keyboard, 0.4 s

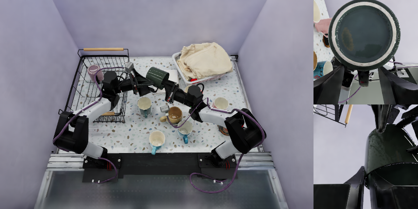R 18 709 530, -88 1 48, -19 -93 -33, 8. L -36 685 485, 96 2 29, 4 -100 -6, 58. Camera 957, -1 87 49, 100 1 0

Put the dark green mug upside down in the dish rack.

R> x8 L> d7 s4 x1
